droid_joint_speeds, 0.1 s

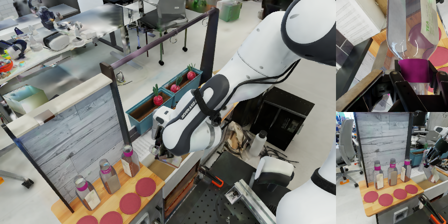R joints -54 36 39 -142 -2 184 -80, 526 -45 184, 33 26 -91, -83 54 -14, 40. Camera 153 295 919, 48 -52 -71, -74 -68 0

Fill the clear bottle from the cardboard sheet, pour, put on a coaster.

[0.05, 0.11, 0.11, -0.06, 0.00, 0.14, 0.07, 1.00]
